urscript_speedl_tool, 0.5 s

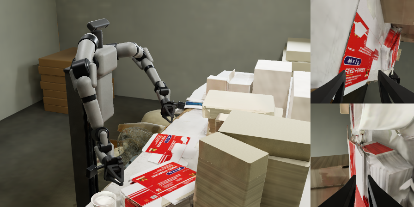R -133 757 1191, 47 22 -85, -16 97 16, 15. L 90 764 1842, 25 47 -85, 14 -88 -45, 44. Camera 841, 0 34 94, 100 0 0

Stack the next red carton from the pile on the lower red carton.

speedl(in_tool([0.000, 0.000, 0.001, 0.00, 0.00, 0.00]), a=5) # right
rq_move(209) # right
speedl(in_tool([0.000, 0.000, 0.000, 0.00, 0.00, 0.00]), a=5) # left
rq_move(128) # left
